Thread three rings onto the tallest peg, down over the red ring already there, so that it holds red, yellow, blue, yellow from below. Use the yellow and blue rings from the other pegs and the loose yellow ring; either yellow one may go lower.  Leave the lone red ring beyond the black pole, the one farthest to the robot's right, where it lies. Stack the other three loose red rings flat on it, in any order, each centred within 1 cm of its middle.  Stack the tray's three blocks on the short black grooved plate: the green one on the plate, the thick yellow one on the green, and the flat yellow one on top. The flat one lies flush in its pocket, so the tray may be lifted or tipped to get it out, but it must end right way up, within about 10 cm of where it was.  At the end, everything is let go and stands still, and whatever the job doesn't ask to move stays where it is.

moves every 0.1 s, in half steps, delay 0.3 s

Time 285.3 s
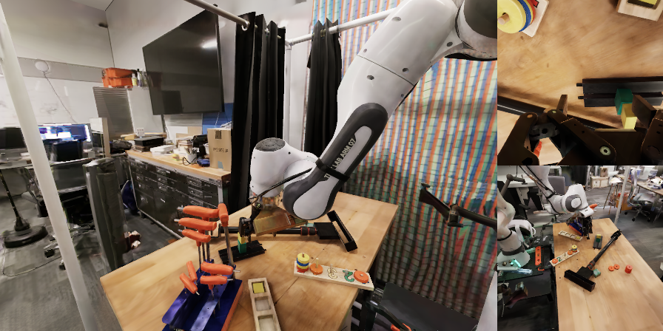C514 R511596392497593537404507474076e588463320

R553492427527510514500
R550490420529510515500
R548490416530510513500
R539488411533510513500
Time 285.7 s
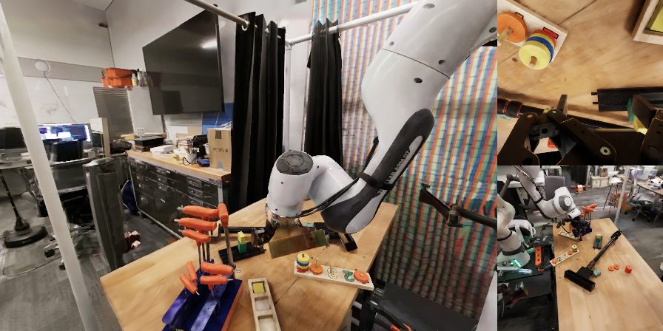C514 R519597384496588548402507479076e593461313

R528484410537510513500
R517482415538510516500
R493482418530506513500
R474484421521504512500
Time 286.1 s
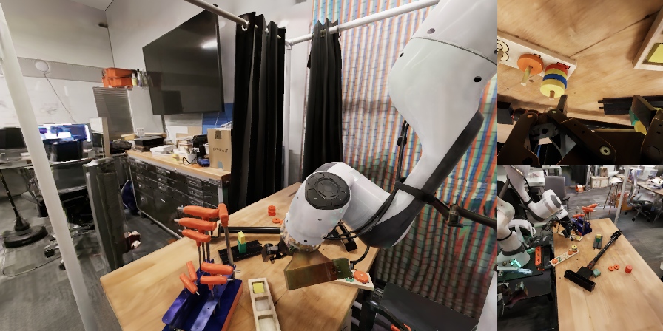C514 R524598371494581559401505484076e597460303

R460486427515502510500
R442492433509502508500
R430496440505502506500
R421500446504502505500
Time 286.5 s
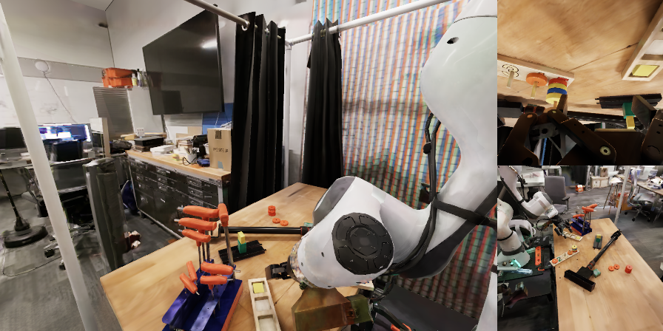C514 R523597357493573568401502487076e599461296

R430506457
R442524465
R452534472
R458538476
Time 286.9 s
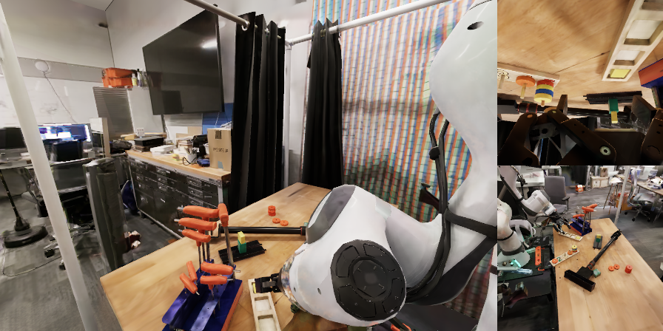C514 R515595350491570571401502486076e596461297

R459536479
R461532483
R462526484
R464522485
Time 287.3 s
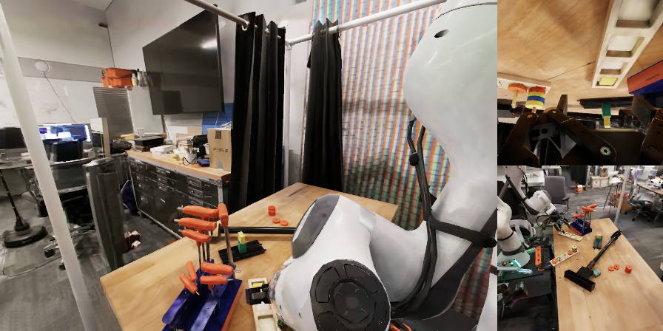C514 R512600347493571570401502488076e590461302

R464520485
R466518486501500506500
R467516487501500506500
R471512490501500506500
